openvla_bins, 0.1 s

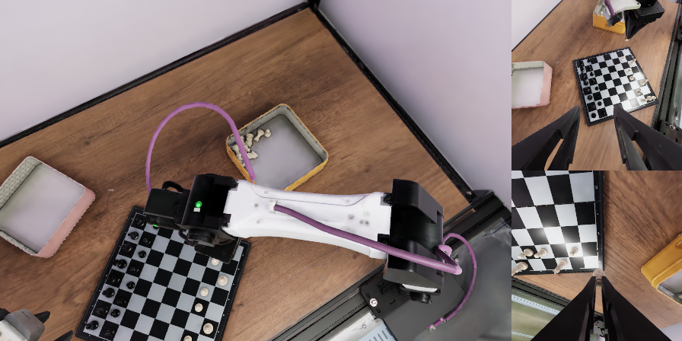R -56 132 648, 2 35 94, 35 -88 32, 7. L -304 238 490, 37 -25 89, 83 52 -19, 43. Camera 750, 2 -34 -94

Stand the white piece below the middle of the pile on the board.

123 138 123 128 125 125 1 128 128 128 128 128 128 129
